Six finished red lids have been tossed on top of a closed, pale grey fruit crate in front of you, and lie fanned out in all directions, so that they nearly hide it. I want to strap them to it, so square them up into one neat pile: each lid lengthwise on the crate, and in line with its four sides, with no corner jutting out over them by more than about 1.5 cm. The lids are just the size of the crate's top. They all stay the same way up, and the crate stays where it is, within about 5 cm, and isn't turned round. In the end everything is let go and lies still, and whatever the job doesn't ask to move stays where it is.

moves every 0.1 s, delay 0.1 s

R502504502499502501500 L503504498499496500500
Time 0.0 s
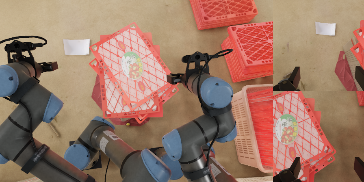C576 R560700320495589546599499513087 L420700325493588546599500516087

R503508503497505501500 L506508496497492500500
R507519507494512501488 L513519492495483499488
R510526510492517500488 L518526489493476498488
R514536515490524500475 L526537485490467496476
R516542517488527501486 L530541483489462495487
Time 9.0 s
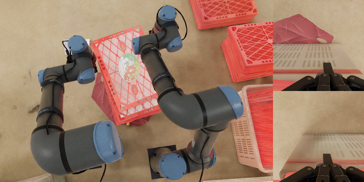C576 R544780381491599495540499408000 L461780347509600503460500592000

R534498443 L517500434
R532498441 L521499433
R532498441 L523499434
R529499440 L525500435
R528500440 L526501435
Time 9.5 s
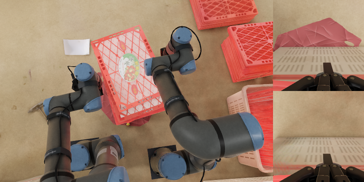C576 R559780354491599495540499408000 L471780317509600504460500591000

R524503441 L527505438
R522507442 L528509441
R516508453 L523510454
R512507464 L519508464
R503502480 L514503483
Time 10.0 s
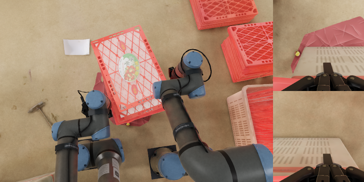C576 R568783331491599495540499408000 L482782294509600504460500591000

R496499487 L514500493
R491496493 L512498501
R491497493 L512497502
R492497493 L511497502
R492497494 L511497502
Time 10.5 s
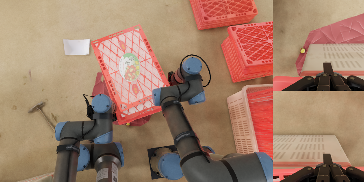C576 R566782326491600496540500408000 L488782292509600503460500591000

R493496494 L509497501
R493496495 L508497501
R495497496 L507497501
R495497497 L506497502
R499498499 L502497501
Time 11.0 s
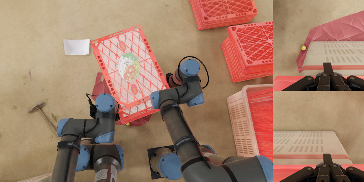C576 R563781324491600496540500408000 L491781292508600503460500591000

R503498501 L498498499
R509498503 L492498497
R513498503 L488499496
R510498502 L491499498
R505499501 L496500499
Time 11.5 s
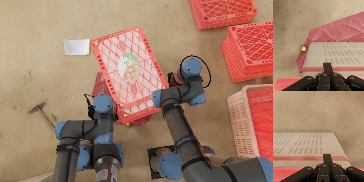C576 R566780325491600496540500408000 L487780292509600504460500592000

hold
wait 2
R503500497501498500500 L496500507500501500500
R506500494501497500500 L492500515
R512499486501492500500 L482498534500503500500
R516498482500489500500 L475498546500505500500
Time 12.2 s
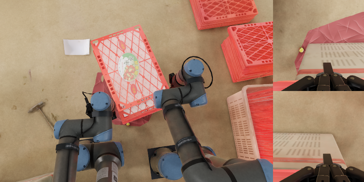C576 R568780323491600496544500410000 L485780297509600504461500592000

R518498476500485499500 L468497560500507500500
R518498475501485499500 L467498564500508500500
R515498474501483498500 L466497568500510500500
R514498475501483498500 L467498568500511500500
R510498475501482498500 L468498568500512500500
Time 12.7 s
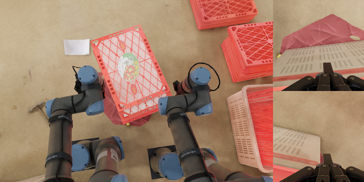C576 R576779312494600495565500424000 L469779325509600502474500597000

R508498475502483499500 L468499568500513500500
R505499474503482498500 L469499568500515500500
R503499475503481498500 L468499569500516500500
R499499477503478497500 L469499569500519500500
R497499479503477498500 L469500569500521500500
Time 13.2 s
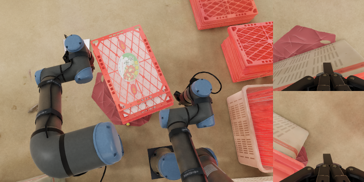C576 R579779301498600498584500446000 L454778356510600500498500600000

R488501479505472498500 L475501570500526498500
R480502478505468498500 L480503571499529497500
R468503478506464498500 L494504563498534496500
R462504478507464499500 L505506554498537495500
R458505481508468500500 L530506541497540495500
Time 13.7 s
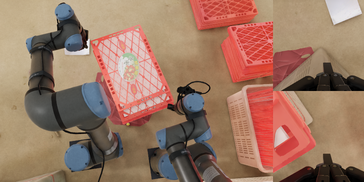C576 R569779291500600506600500493000 L447779386513599493545501590000

R457506485508472500500 L545507536496540495500
R454507487508476501500 L562507529495537496500
R451507487508477501500 L566508527495534496500
R454507489507482502500 L568507518496527497500
R457506492506485502500 L565507512496521498500
